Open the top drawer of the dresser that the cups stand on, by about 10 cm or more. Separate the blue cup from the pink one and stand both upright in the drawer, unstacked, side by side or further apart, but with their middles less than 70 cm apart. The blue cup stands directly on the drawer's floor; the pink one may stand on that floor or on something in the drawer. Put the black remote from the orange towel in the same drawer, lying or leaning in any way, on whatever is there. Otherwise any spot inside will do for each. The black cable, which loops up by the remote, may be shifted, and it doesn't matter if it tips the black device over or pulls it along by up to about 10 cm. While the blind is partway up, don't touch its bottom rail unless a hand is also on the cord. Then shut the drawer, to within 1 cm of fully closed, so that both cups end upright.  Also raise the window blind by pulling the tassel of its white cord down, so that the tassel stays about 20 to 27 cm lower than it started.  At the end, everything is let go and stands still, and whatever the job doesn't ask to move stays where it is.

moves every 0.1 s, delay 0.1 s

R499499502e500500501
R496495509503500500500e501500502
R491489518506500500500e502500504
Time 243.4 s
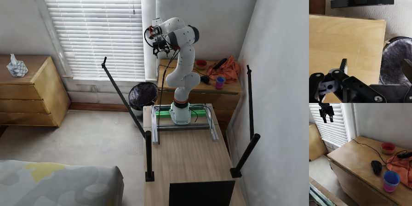C545 R521765661516597482401517499089e549662565

R485481531510499499500e502501508
R480473543514500498500e502501512
R475467554518500498500e501502516
R469462562520501498500e499503520
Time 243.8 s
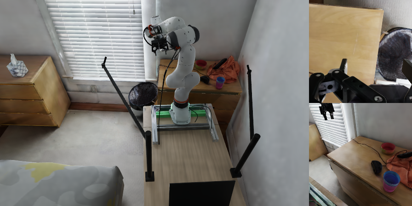C545 R517760668516598492401516499089e549662566

R464456567523501499500e496504522
R459450571524501499500e492504524
R454444572526501500500e489505524
R449438571528501500500e485506524
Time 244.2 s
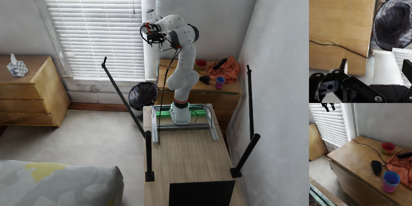C545 R505744688516597517401516502089e549663570

R444432568529501501500e482507522
R440426562530501501500e479507519
R438421555530501503500e476507516
R436417547530500504500e474507512
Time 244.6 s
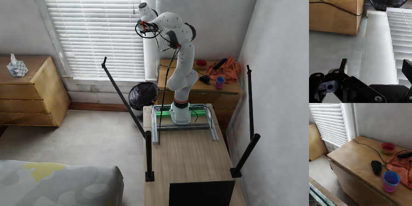C545 R488723705515588545401513506089e545664574

R435415538529499504500e472507508
R437415528528498504500e471507504
R439416520527498504500e471507500
R442418513526498504500e472506497
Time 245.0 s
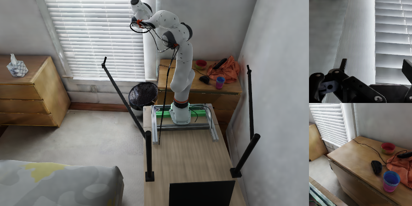C545 R470701713509574567400507506089e540666576

R450426507523498504500e475505496
R461440503519499503500e480505496
R476458504514500502500e485504497
R488474505509501501500e489503499
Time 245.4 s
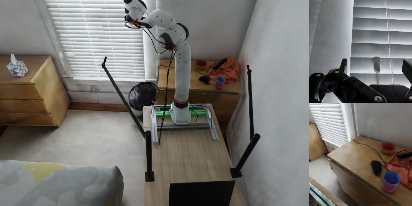C545 R457682713504561579400501503089e535666575

R495485507506501500500
R499491507505501500500
R499493506504501500500
R499494504503501500500
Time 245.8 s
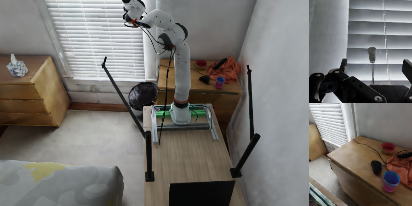C545 R456680713504559581400501504089e534667575

R498494503503501500500
R498495502
R499496502
R499498501
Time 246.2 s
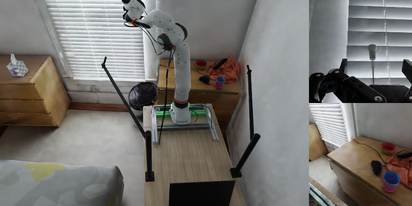C545 R456679714504557582400501505089e533667575

hold
hold
hold
hold
R500505510500500500460
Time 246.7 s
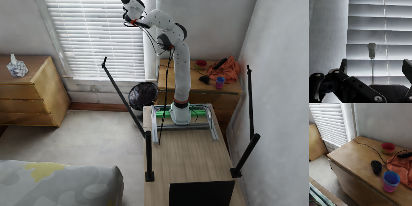C545 R456679714505556582400501505089e532667575

R499509521500500500460
R497514532500500500464
R496518539499500500474
R495518541499499499484
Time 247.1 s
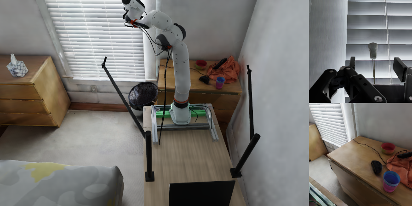C545 R456680719504556583400500505060e530669576

R494516539499499498494
R494512533
R494511527
R494509521
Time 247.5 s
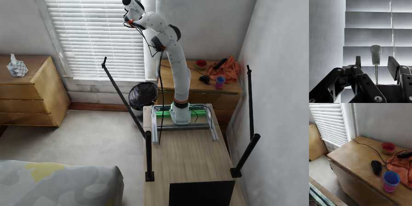C545 R456685730506555583400501507049e521674581

R494509517498498500500
R495507514497497500500
R496507512497497500500
R497507511497497500500
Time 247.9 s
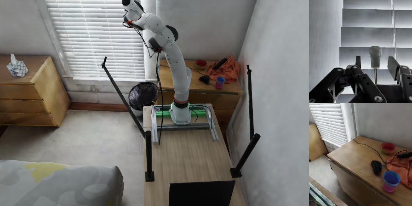C545 R455687734506555583400502507049e518676584

R498508511497498501500
R498509511497498501500
R498509509497497501500
R498507507497497500500
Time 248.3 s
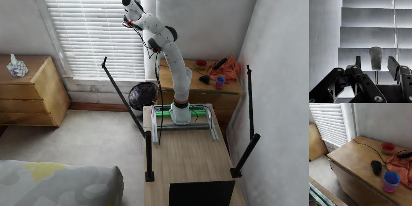C545 R455688736507555583400501507049e517678586

R498506505497497501500
R497504503497497501500
R497504502497497501500
R498504502497497501500
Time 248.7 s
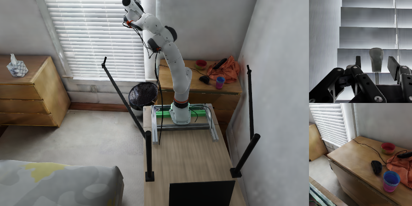C545 R455689737506555583400501506049e517678586

R499504502498498500500
R500503502
hold
hold
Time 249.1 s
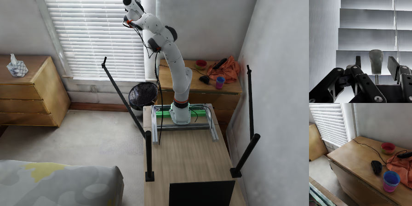C545 R455689738505556582400501505049e517678587

hold
hold
hold
hold
R500499500500500500460
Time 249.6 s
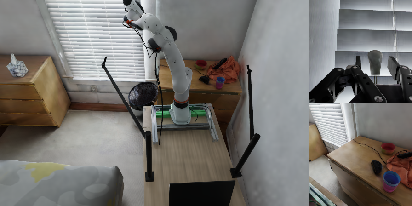C545 R454690738504557582400501504049e517679587

R500499500500500500460
R500499500500500500460
R501500500500500500465
R501500500500500500475
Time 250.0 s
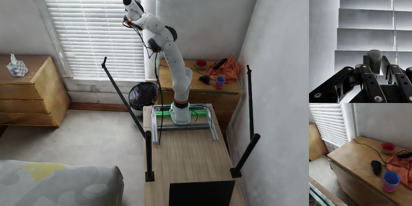C545 R454689738504556582400501504021e517679587

R501500500500500500479
R501500500500500500479
R501500500500500500479
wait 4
R501513498
R502522496
R503530494
R504531493
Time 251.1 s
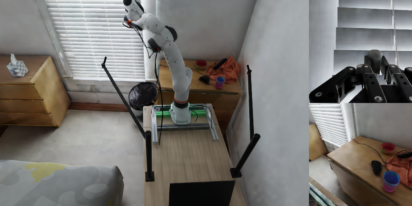C545 R454689739503555584400501503021e517678587

R505537489497502500490
R505542487496502500490
R506546486495503500490
R506549485494503500490
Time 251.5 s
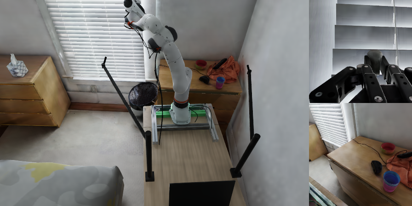C545 R454689739502551586400501502021e517678586

R507552485493503500490
R507555485492503499490
R507558484492503499490
R507560484491503499490
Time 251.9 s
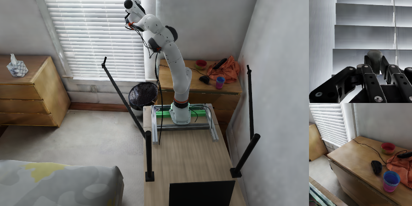C545 R454689739501550587400500502021e517677586

R507561484491504499490
R507561484490504499490
R507560485490504499490
R507559485490504499490
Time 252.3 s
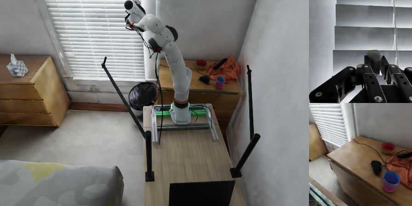C545 R454690739501549587400500501021e518677585

R507559485490504499490
R507559486490504499490
R507559486490504499490
R507559486490504499490
R507558486490504499490
R508573485490504499490
R508573485490504499490
R508572484490504499490
R509582483490504499490
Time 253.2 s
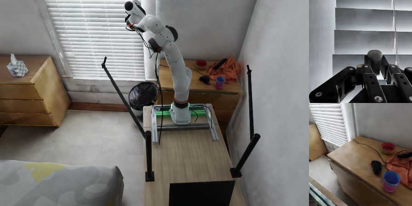C545 R454693739501549587400500501021e518677585

R509577483490504499490
R509573483490504499490
R509571483490504498490
R509582483490504498490
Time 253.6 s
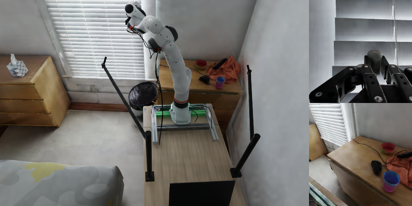C545 R454697739501549587400500501021e517677584

R508580483490504498490
R508576484490504498490
R508569484490504498490
R509578485491504498490
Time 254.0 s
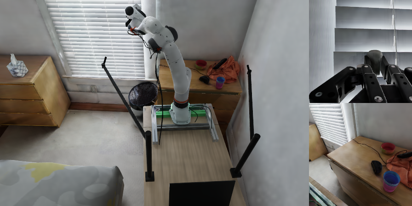C545 R454701738500550587400499501021e517677584

R509576485491504498490
R509574485491504498490
R508583486491505498490
R508579486491505498490
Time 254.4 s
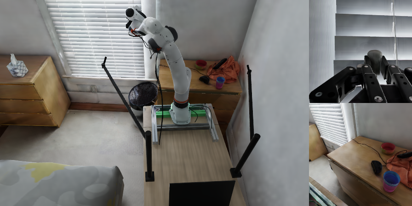C545 R454706738500550586400499500021e517677584

R508576486491505498490
R509570486492505498490
R510565486492505498490
R510577486492505497490
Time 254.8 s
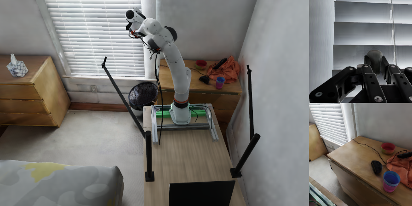C545 R454709738500550586400499500021e516677584

R510577486492505497490
R510575486491505498490
R510570486491505497490
R510580486491505497490
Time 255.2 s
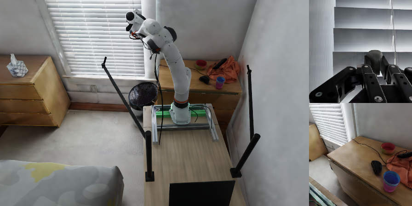C545 R454713738500550586400499500021e515678584

R510578486492505497490
R511576486492505497490
R511571486492505497490
R511581485492505497490
